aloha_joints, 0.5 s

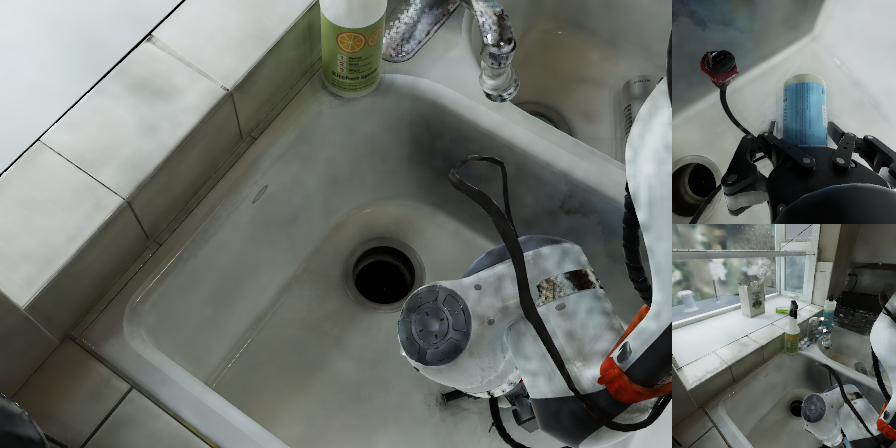R joints 17 35 13 -132 -30 138 -2, 334 176 -231, -25 -36 -90, -84 54 2, 88. Camera 362 509 665, 28 -35 -89, -78 -62 0
[0.290, 0.617, 0.223, -2.308, -0.516, 2.408, -0.034, 1.00]

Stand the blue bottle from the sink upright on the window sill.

[0.292, 0.613, 0.224, -2.312, -0.519, 2.408, -0.013, 0.40]
